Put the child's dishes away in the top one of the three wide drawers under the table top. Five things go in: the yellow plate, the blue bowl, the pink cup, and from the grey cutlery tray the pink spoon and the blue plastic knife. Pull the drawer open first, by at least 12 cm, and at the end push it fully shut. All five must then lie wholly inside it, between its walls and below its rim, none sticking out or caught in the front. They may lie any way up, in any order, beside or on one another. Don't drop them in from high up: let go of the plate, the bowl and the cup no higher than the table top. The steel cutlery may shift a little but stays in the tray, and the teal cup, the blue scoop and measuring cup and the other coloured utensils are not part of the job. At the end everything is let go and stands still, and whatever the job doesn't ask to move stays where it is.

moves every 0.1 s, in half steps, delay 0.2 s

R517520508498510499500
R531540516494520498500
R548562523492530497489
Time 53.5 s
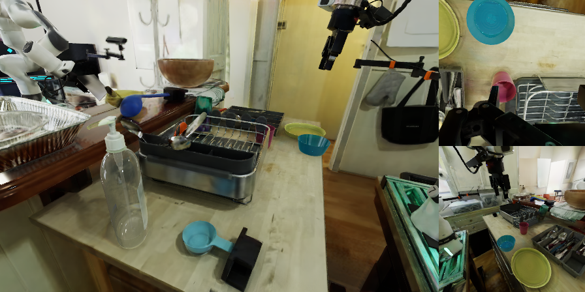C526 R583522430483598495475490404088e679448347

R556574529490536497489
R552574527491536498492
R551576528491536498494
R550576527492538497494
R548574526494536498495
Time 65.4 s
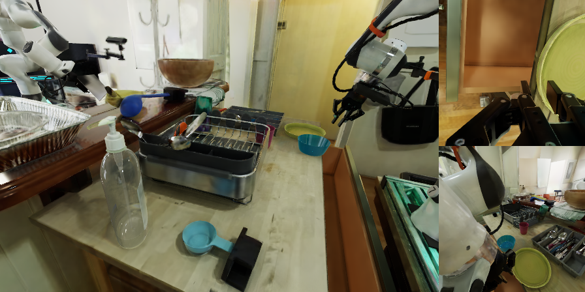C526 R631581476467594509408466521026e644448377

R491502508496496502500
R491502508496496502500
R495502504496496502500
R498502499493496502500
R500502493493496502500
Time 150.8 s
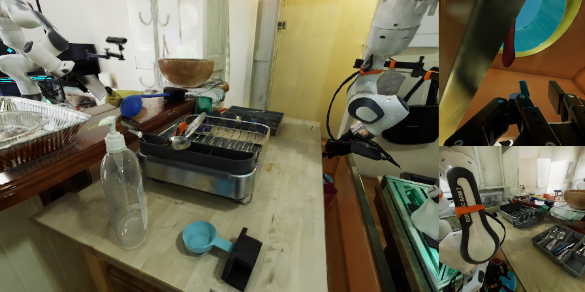C526 R626617467465583543406468486030e626462396

hold
hold
hold
hold
hold
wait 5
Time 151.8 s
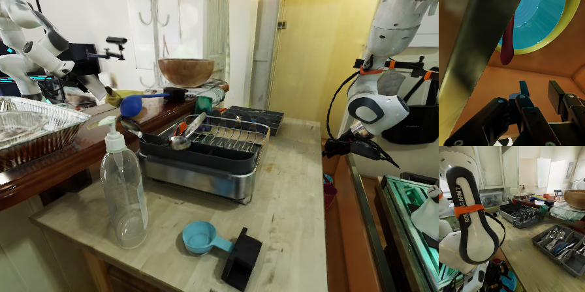C526 R625617467465583544407467486030e627461396

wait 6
R512472504494506505500
R522446511489514512500
R539406522478516519500
R554372528473516522500
R532352534475500514500
R504344535482486501500
R454356535490476487492
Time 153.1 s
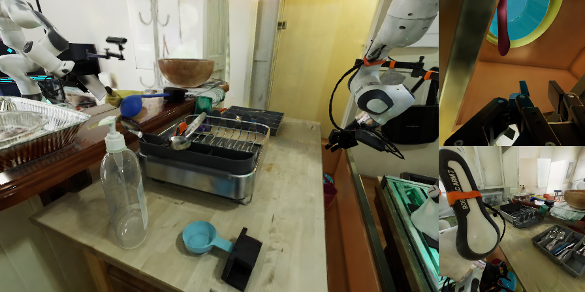C526 R630607471459584536409458494030e633456391

R417372538497472478492
R403408540501474476495
R402440544504476475500
R412464551505476476500
R441482546506484479500
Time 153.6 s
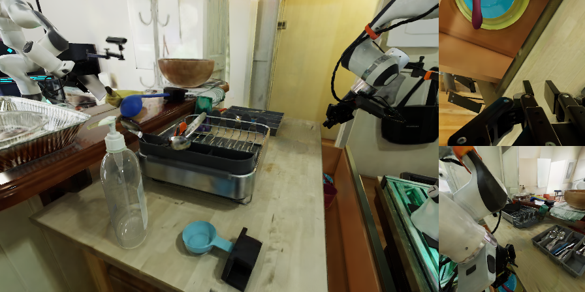C526 R620583476459588523409462480021e644448377

R443490553506482479500
R439498559505480476500
R425500567505478476500
R434506558503482480500
R429512559502480481500
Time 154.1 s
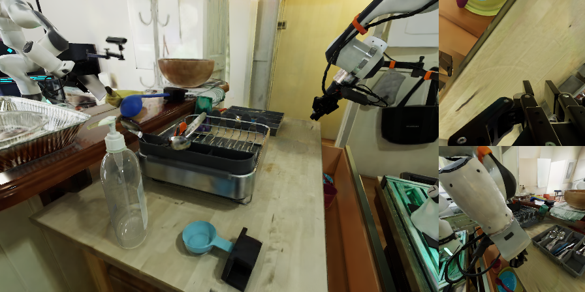C526 R605576482465592520411474464021e640448377

R424516558500478480500
R416516562498476479500
R429516555499480482500
R425520557499480482500
R423524557498478479500
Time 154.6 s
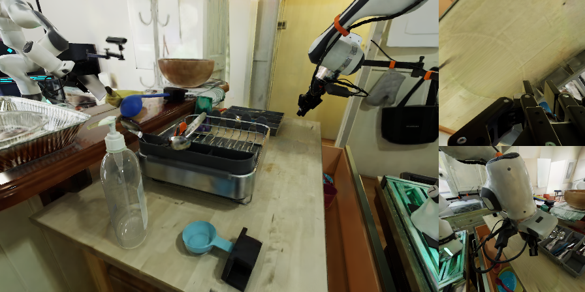C526 R592576489470594517415482450021e633452382

R415524561498474479500
R427524555499480482500
R424526555499478482500
R423528557497476480500
R413526560496474479500
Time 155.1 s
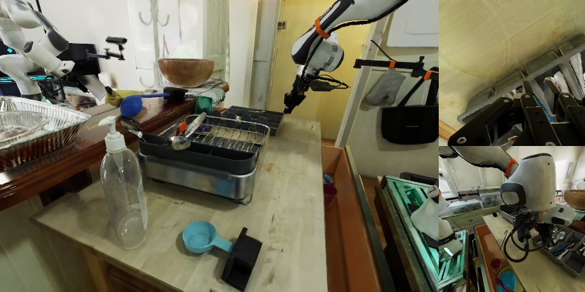C526 R580576495476596514422489439021e625456387

R425526554498480483500
R422528554498478483500
R419532555497476480500
R411532559496472479500
R425532554496478482500
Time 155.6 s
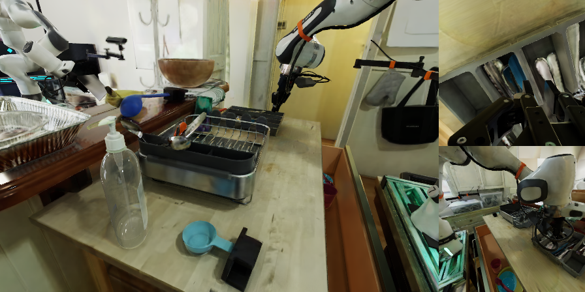C526 R567576501481598510432494427021e617464393

R425534557496476482500
R428536556496476482500
R428536556495474484500
R433536553496476485500
R451538546497482488500
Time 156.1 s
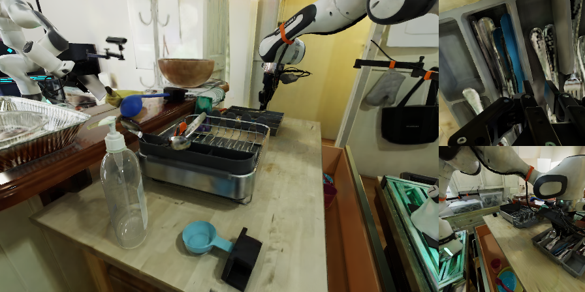C526 R552576508489599505444498417021e608476400

R462538541497486490500
R468536536497488490500
R470534533497488490500
R474532528496490492500
R476534525498490493500
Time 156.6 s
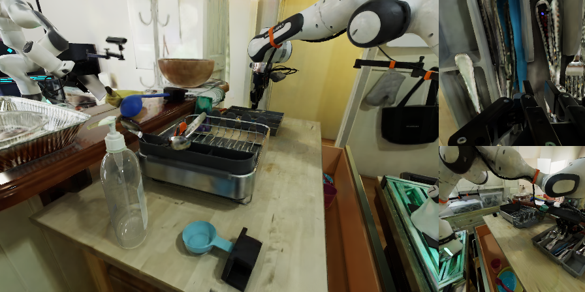C526 R544577512492600503452499412021e605486406

R479534524498492493500
R482534521498492493500
R482534521498492493500
R487534518498494493500
R494534515499496494500
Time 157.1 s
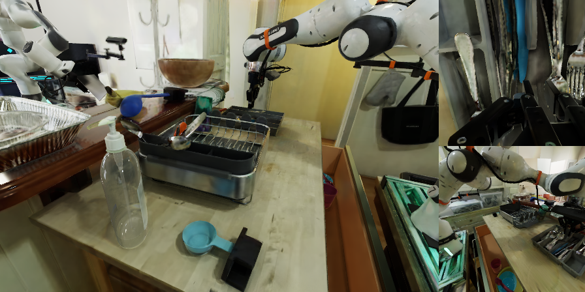C526 R540577515494600502456499410021e603493409

R499534512
R503534510
R504532508
R505532506
R502528507
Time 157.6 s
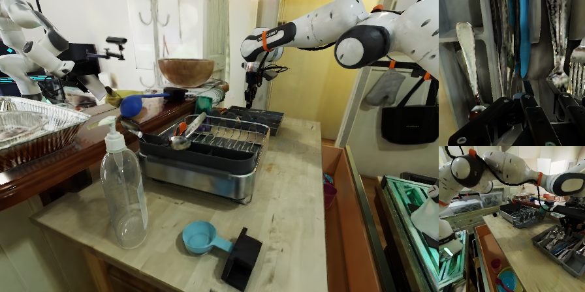C526 R539578516495600502459500409021e603498412

R499518504
R496506502
R496496499
R497492498
R500494497
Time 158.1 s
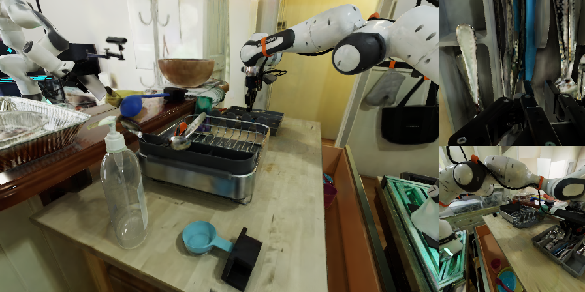C526 R539582517497600501459500409021e603502413

hold
R502500497
R502500497
R502500497
R502500497
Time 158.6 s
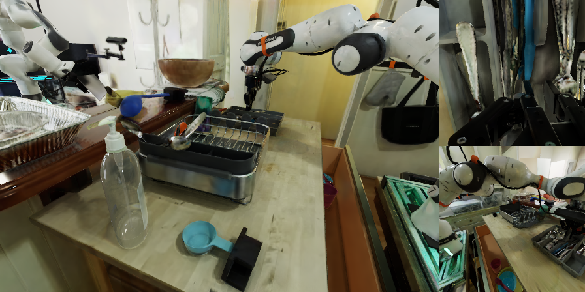C526 R539581517497600502458500409021e603502413

hold
hold
hold
hold
hold
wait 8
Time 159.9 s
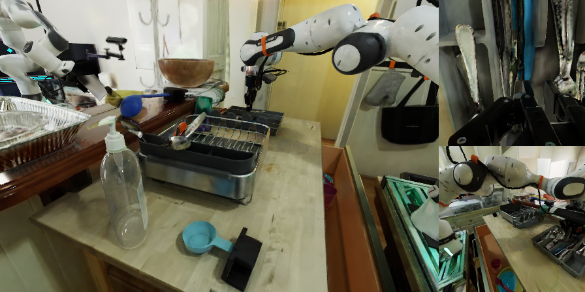C526 R539581517497600501458500409021e603502413

hold
hold
hold
R499510504508500496500
R498518506519498492500
R494530508531498486500
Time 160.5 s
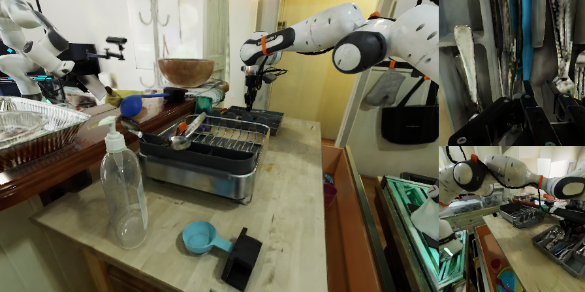C526 R539581517497600501458500409021e603501413

R494536505538498483500
R497528500530500487500
R504524498526500489500
R510516503520502493500
R511512508518502493500
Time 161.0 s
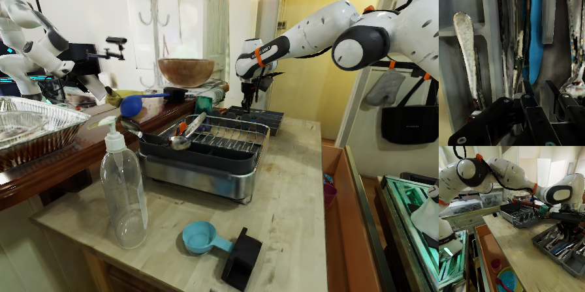C526 R537587517505598518462519410021e598498407

R508506506514502495500
R502508507512502497500
R500508507512502497500
R498512506512500497500
R497512508512500497500
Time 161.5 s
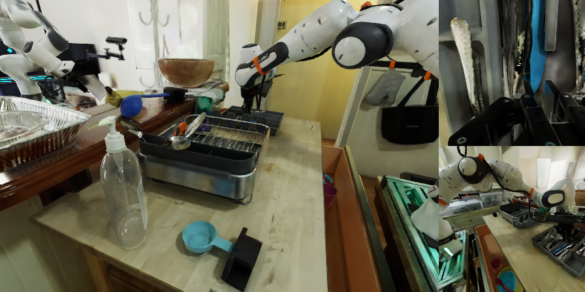C526 R538590517509596526463528411021e595496403

R497508508511500498500
R496502509508502499500
R497498510507502500500
R496496512
R496496512
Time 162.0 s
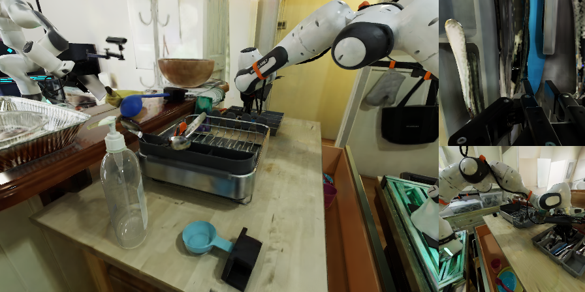C526 R538592517511595530464532412021e594495401

R494496511
R496496509
R495500506
R498502503
R498504503
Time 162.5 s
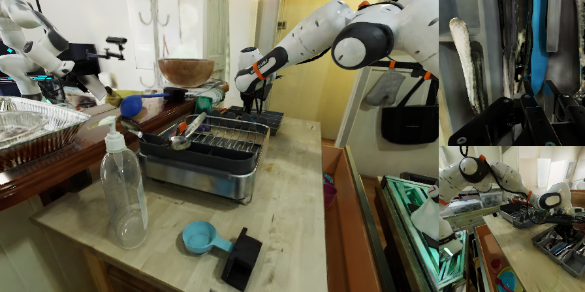C526 R538592518511594532463533413021e593495401

R500504503
R500504503
R500504503
R499504502
hold
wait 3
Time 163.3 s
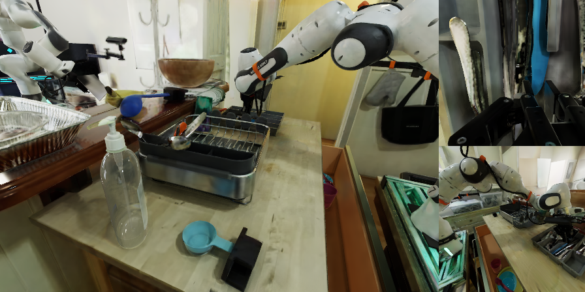C526 R538592518511594532463534414021e593496401

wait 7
R498504503
R499508504
R499512504
R499514504
R499514504
R499514504
R499512504
R498512503
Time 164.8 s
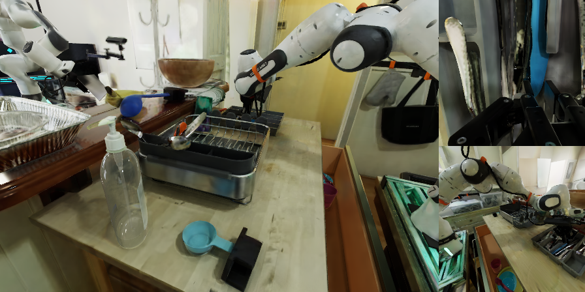C526 R538594518511594532463534414021e593497401

R498512503
R498514503
R499514502
R499512502
R499512502
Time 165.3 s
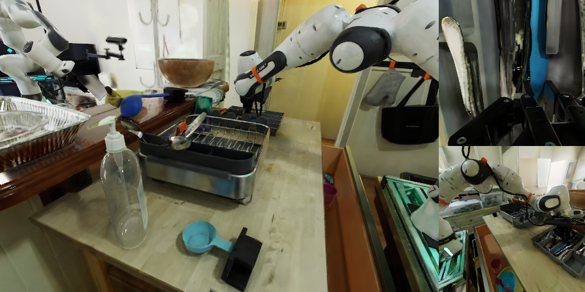C526 R538595518511594533463534414021e593497401

R499512502
R499512502
R499512502
R499512502
R502510501
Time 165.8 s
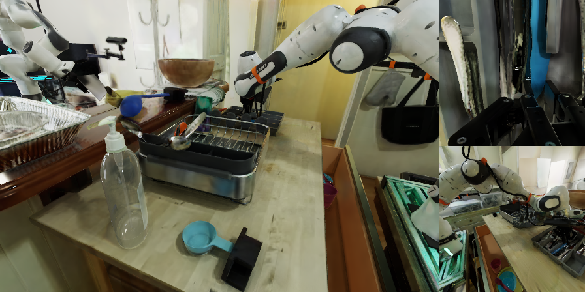C526 R538595518511594533463534414021e593497401

R502510501
R502510501
R503510500494500501500
R501510498492500504500
R501508496489500504500
R501508496486500505500
R502508494484500505500
R503506492482498504500
R504506491481496506500
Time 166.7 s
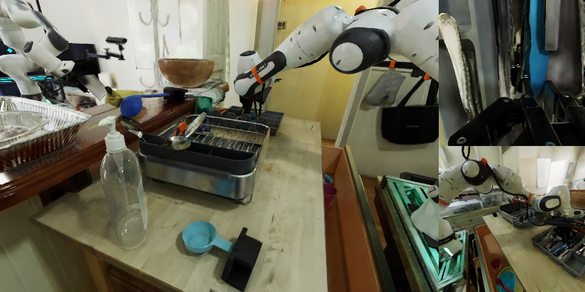C526 R537595518510595531462532413021e593498402

R503506490481496506500
R503506490479496504500
R503506490479496504500
R503506490479496504500
R503506490479496504500
